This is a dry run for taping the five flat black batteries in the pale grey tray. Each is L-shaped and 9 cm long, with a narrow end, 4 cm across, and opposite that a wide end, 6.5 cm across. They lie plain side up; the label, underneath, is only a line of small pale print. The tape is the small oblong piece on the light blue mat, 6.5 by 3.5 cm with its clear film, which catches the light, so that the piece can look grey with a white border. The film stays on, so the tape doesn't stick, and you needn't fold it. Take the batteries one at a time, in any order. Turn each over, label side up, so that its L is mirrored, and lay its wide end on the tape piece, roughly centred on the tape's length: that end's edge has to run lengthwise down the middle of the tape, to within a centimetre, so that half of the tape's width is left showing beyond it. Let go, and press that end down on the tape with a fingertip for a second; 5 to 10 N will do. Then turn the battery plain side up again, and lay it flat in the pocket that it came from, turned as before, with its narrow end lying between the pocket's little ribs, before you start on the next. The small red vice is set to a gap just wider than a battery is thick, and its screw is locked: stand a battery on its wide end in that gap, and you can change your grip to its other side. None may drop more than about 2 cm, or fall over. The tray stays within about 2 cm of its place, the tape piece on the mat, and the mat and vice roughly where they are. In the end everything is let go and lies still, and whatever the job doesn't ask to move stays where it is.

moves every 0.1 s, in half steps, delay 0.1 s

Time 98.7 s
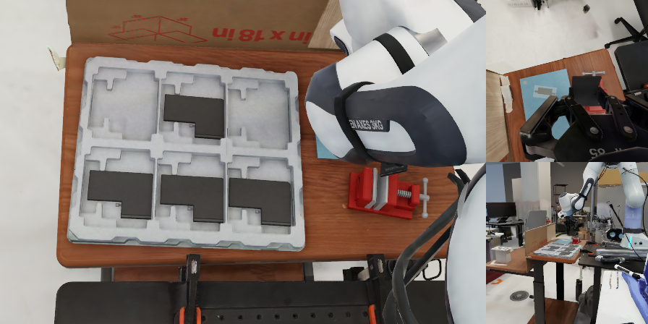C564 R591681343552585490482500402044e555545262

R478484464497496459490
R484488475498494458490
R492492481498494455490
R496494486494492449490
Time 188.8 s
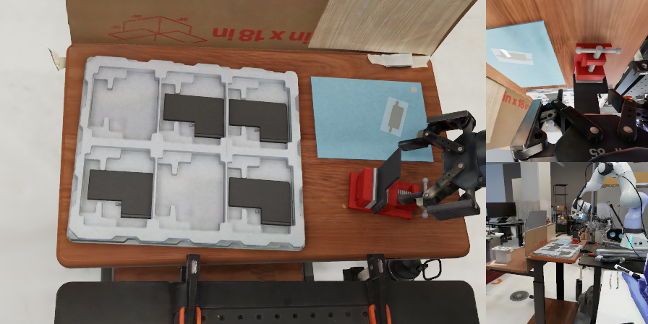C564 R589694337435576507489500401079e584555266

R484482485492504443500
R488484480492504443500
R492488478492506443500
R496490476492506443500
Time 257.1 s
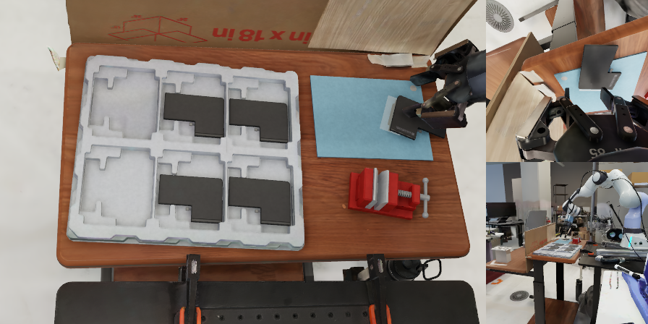C564 R602704374452586516470501405057e592574279

R485504509
R487506510
R487506510
R494506508
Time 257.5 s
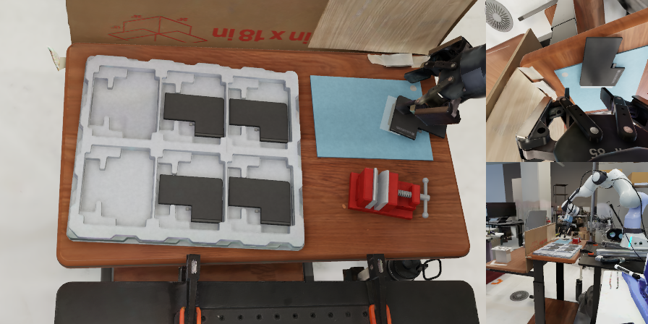C564 R599704375452586515470500405057e591574279

R498506506
R502506504
R503506503
R503504503
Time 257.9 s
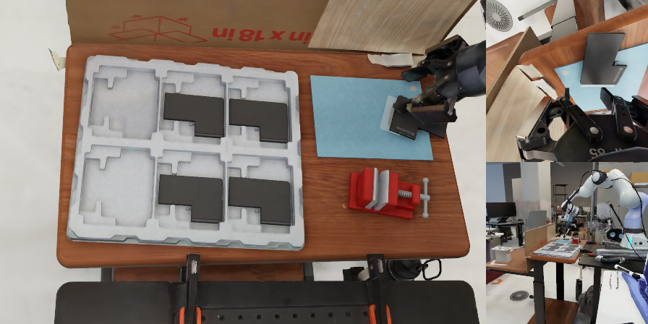C564 R599704376452586515470500405057e591574280

R503504503
R503502503
R503502503
hold
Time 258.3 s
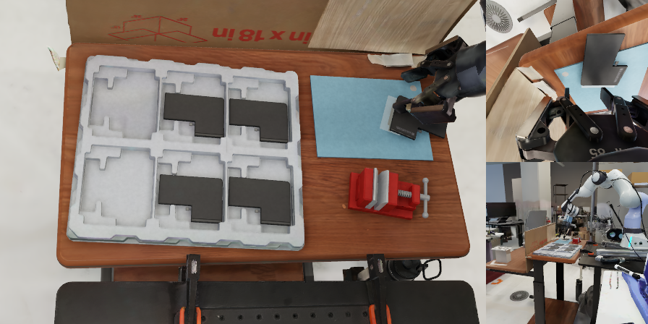C564 R599704376452586515468499405057e591575280

hold
hold
hold
hold
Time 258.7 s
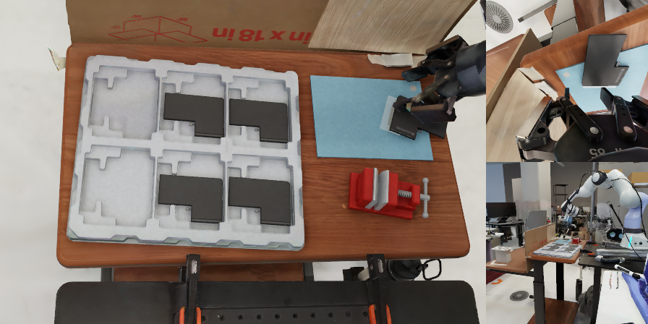C564 R599705376452586515468499405057e591575280

R503504497
R504508498
R504514498
R504518498
R504520495
R505520494
R505520491
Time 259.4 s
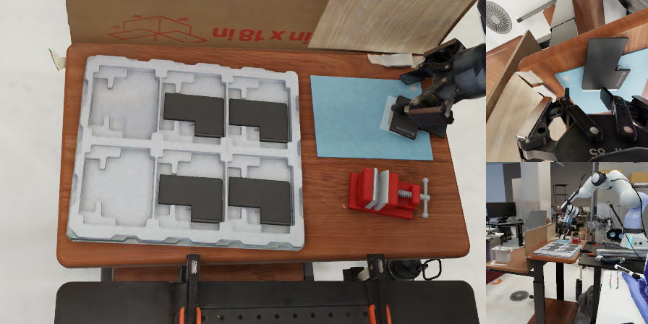C564 R599707376452586515468499405057e592576280

R506520489
R506524487
R504524485
R504524485
R504524485
R504524485
R504524485
R504524485
R504524485
R504524485
R504524485
R504524485
R504524485
R504524485
R504524485
R504524485
R504524485
R504524485
R503492493
R500458500
R505458497
R508460493
R523468478
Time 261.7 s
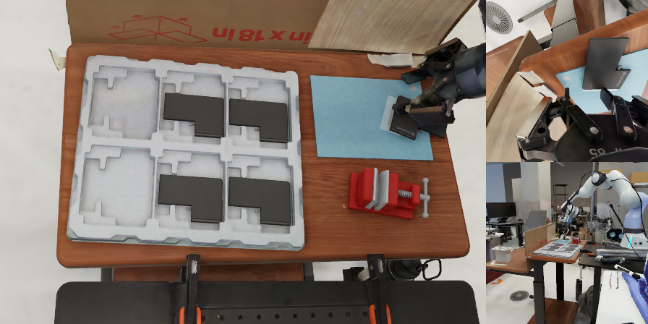C564 R600705377452586516468500405057e592576280

R537476463500496503500
R549482452
R550484448501494506500
R540486450501494506500
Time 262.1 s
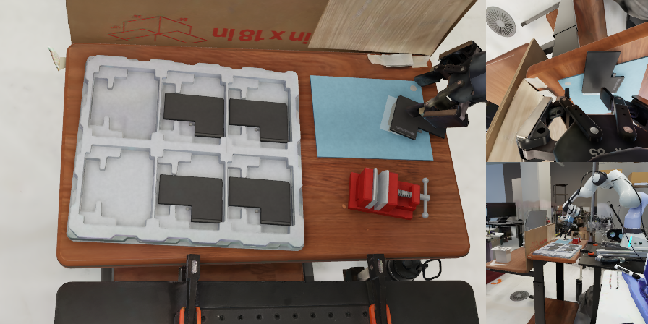C564 R606705374453586517467500406057e594576279

R520484462501492506500
R508486468501492506500
R503486471501492506500
R498492478499492504500
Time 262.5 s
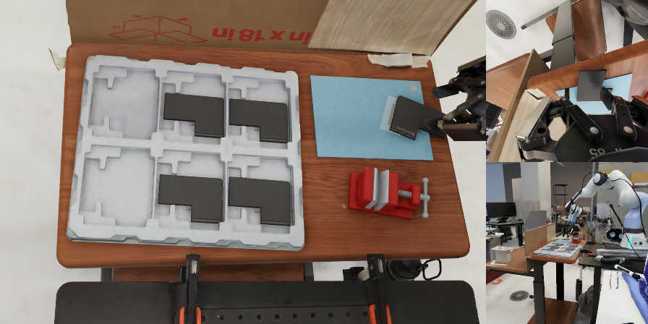C564 R612705370452586517467500406057e597576277

R495498481500492503500
R493502484500492503500
R491506485500492503500
R493508487500494503500
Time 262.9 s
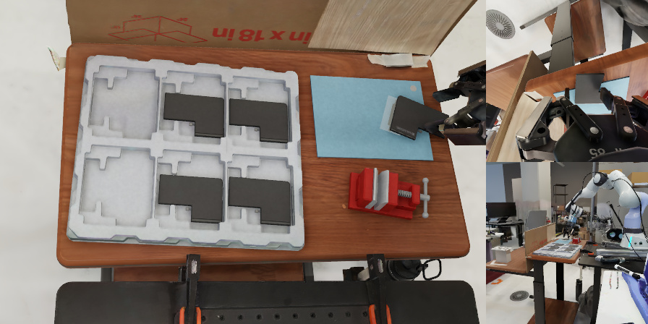C564 R612707369451586517467500405057e597576277

R496506489500494503500
R498502493
R499496494
R500494497
